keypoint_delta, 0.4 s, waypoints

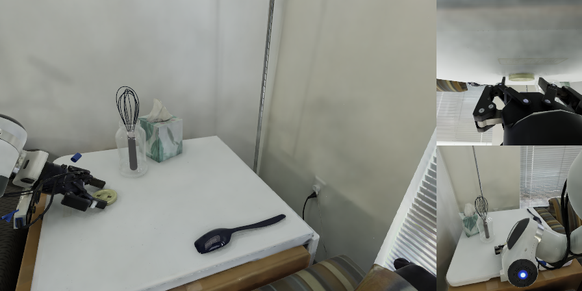R -279 466 603, 76 56 33, -39 -1 92, 88. Camera 477, 3 44 90, 100 -6 0

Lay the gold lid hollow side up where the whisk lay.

R500497499484499540518501458
